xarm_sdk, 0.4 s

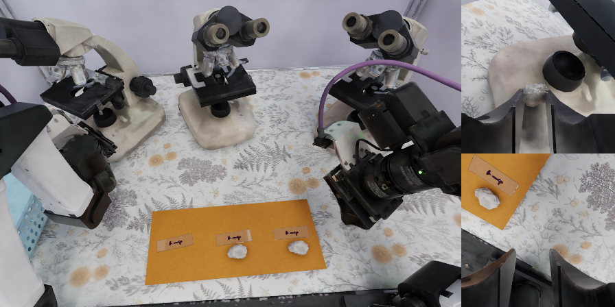R 154 -224 129, 31 22 -93, 59 -81 1, 39. L 412 321 79, 88 48 -4, 46 -81 36, 23. Camera -47 -2 571, 61 -2 -79, -5 -100 -1
right.set_servo_cartesian([153.9, -223.7, 129.0, 179.6, -22.2, 36.3])
right.set_gripper_position(377)
left.set_servo_cartesian([411.8, 321.4, 78.7, 95.9, -68.7, 112.9])
left.set_gripper_position(228)

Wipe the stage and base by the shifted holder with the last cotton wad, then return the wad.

right.set_servo_cartesian([153.9, -223.7, 129.0, 179.7, -22.1, 36.2])
right.set_gripper_position(380)
left.set_servo_cartesian([427.6, 354.3, 68.9, 102.0, -68.5, 104.4])
left.set_gripper_position(0)
